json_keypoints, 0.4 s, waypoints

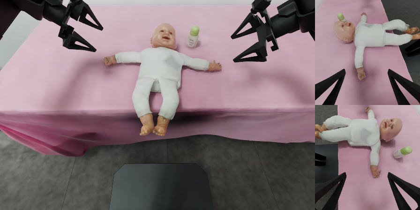R 585 -234 159, 20 62 -76, 98 -15 13, 99. L 637 234 158, 5 -71 -70, -99 7 -14, 99. Base. Camera 216 26 423, 50 -1 -87, 0 -100 0
{"right": {"points": [561.2, -308.2, 250.7, 526.8, -225.2, 151.3, 643.6, -243.4, 167.3]}, "left": {"points": [631.0, 319.8, 241.8, 578.1, 238.5, 149.5, 695.6, 230.0, 166.3]}, "base": [0.0, 0.0, 0.000]}

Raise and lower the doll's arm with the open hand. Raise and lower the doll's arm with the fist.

{"right": {"points": [561.3, -308.0, 250.2, 526.8, -225.0, 150.9, 643.7, -242.1, 167.6]}, "left": {"points": [631.3, 319.9, 241.8, 578.3, 239.2, 149.0, 695.5, 229.1, 167.2]}, "base": [19.9, 3.4, 0.000]}
